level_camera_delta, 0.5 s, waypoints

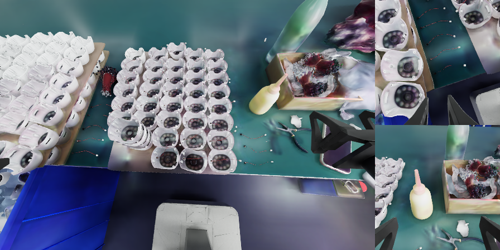R 291 234 115, 3 35 94, 100 -2 -3, 89. L -383 258 37, 14 81 57, 93 8 -35, 21. Camera 424, -2 92 40, 100 2 0

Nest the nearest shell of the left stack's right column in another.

R498501499 L460501482504506509501
